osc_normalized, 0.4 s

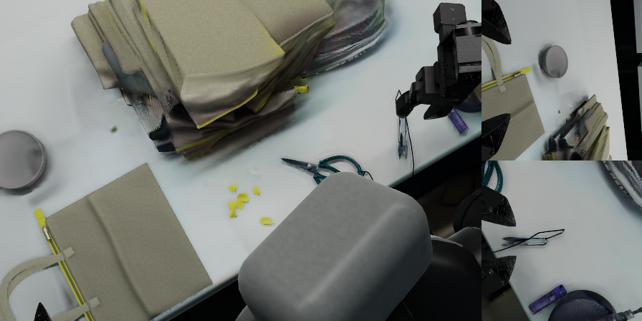R 212 -389 88, -11 7 -99, -54 -84 0, 41. L 270 439 213, 75 -33 -58, -39 -92 2, 92. Camera 160 56 1106, 14 -8 -99, -50 -87 0

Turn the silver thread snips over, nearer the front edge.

done
